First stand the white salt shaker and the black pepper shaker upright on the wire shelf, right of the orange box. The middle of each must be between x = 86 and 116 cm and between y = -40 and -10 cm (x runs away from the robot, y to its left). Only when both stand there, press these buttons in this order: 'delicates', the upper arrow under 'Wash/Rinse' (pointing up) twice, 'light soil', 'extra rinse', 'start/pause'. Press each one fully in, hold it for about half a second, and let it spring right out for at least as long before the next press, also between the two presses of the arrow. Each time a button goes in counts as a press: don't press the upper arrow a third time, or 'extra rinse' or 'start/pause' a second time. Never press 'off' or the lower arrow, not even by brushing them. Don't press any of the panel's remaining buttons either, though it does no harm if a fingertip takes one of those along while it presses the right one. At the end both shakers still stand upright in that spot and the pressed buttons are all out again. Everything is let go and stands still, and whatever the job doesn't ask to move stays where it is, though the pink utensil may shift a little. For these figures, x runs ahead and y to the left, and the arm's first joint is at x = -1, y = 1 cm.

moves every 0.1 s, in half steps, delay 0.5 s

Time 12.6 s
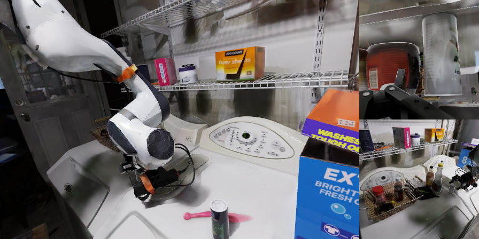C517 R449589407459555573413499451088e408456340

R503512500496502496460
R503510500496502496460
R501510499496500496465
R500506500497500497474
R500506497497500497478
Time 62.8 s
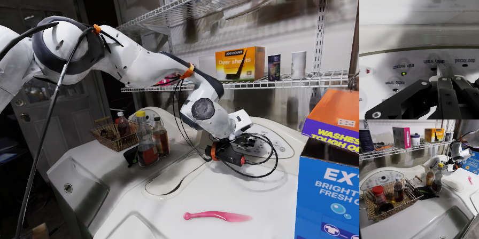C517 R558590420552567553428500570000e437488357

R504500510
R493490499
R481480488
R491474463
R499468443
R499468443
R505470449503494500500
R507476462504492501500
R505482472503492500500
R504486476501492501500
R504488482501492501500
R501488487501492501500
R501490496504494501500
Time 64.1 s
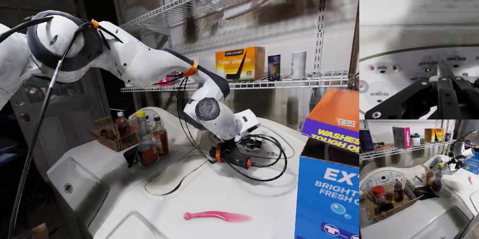C517 R563588412554566552430501571000e438487355

R503494503504494501500
R507496507504494501500
R511498508503496503500
R510500507
R506500506
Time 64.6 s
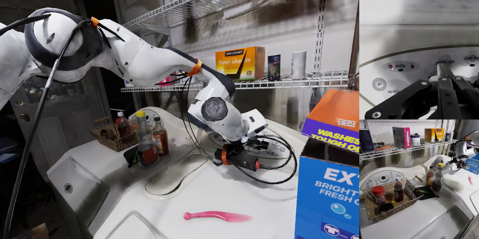C517 R566588408553566553429502570000e440487353

R501500504
hold
R499496501
R499494501
R499494501
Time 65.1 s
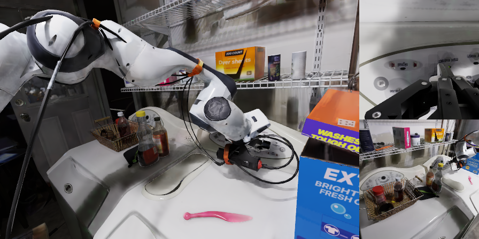C517 R567588409553566553429501570000e441488353

R499496501
hold
R496498501
R496498501
hold
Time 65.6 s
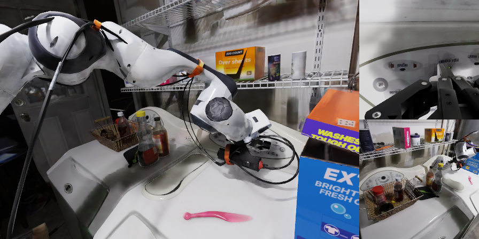C517 R567588409552566554428500570000e441488353

hold
R501502504
R506504508
R507506510
R510508510
R511512508
R514514508
R513514507
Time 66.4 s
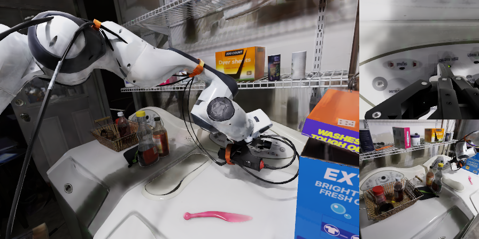C517 R567588409551566555427500569000e441488353

R513514507
R513512507
R511510505
R511510503
R511508503
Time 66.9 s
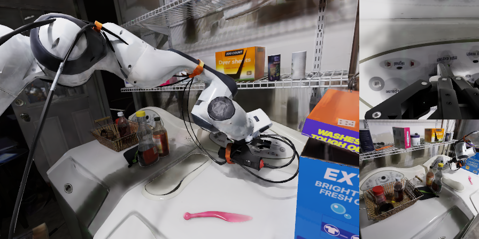C517 R568588411551566555427499568000e441489353

R510508501
R510508501
R498498490
R487488479
R497474458
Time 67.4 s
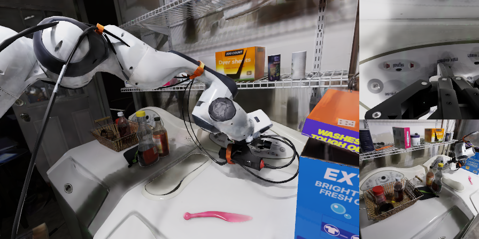C517 R568589411551566555427499568000e442490354

R505462441
R526456436
R543456441
R540472464
R538486487
R526500505
R521510515
R516514515
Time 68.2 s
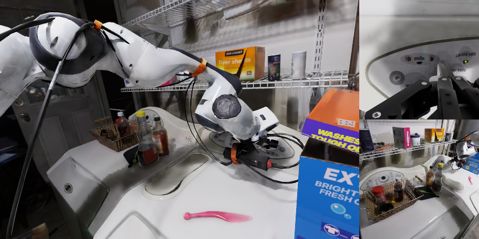C517 R572587406552566553428501569000e442489353

R516512513
R513508510
R513504507
R510504504
R510504504
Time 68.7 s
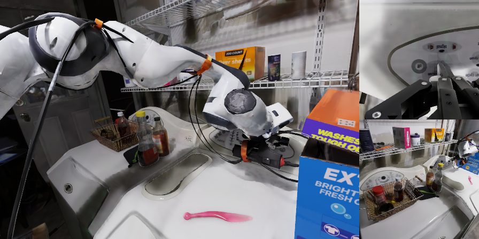C517 R578583402551567554427500569000e445491351

R510504504
R511504505
R511504505
R511504505
R510504504
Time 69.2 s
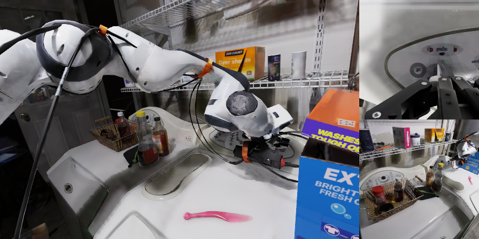C517 R579585404551567554427500569000e445493351

R510504504
R498492490
R486482478
R465462455
R445444436
R423410433503498497540
R407384441503498497540
R395362459504496499540
R406394473503496500540
R401394482500496500540
R419436486499498501540
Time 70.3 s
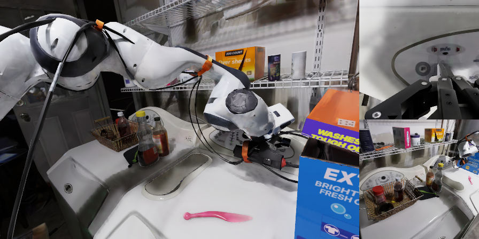C517 R578583400551567553428500569001e444489350

R436464485497500503540
R453486485497500503539
R464498482497500503529
R471500483497502500519
R474498486499502501510
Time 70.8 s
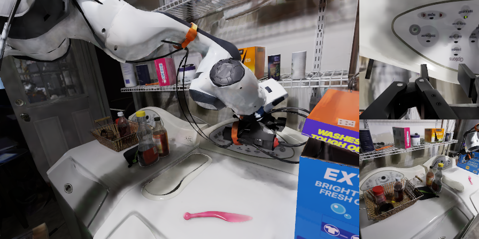C517 R569562395552565555427500568045e435473343

R479494490
R483492495
R490492499
R496496499
hold
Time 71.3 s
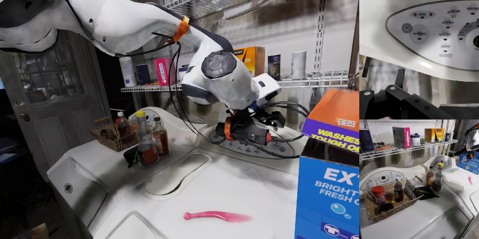C517 R564560394551566555427499568087e431469341

R503504503
R504504501
R506504503
R506504503
R506504503
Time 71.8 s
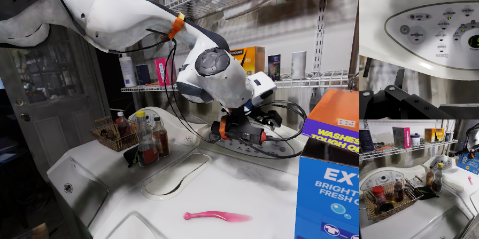C517 R561559393551566555428499569088e429466340

R506504500
R506504500
R507502498
R507502498
R507502498
R506502500
R506502503
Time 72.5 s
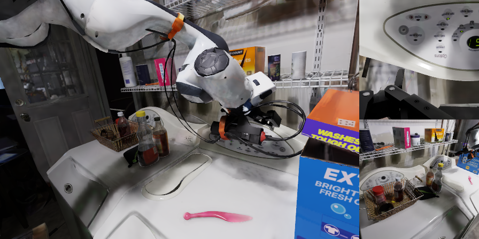C517 R561559393551566555427499568088e428466340

R506500503
R506498503
R504498501
hold
hold
hold
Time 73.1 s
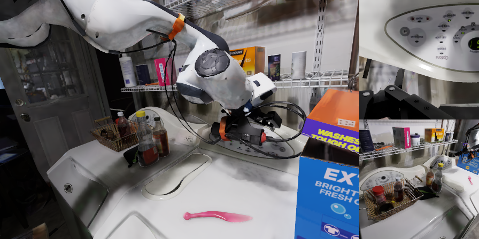C517 R561559393551566555427500569088e429467340

hold
hold
hold
hold
hold
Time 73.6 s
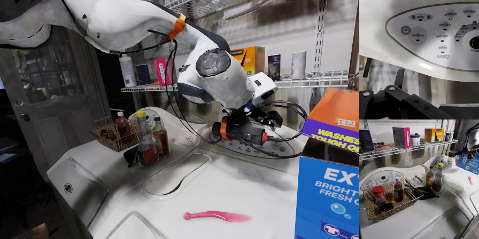C517 R562559393551566555427500569088e429467340

done
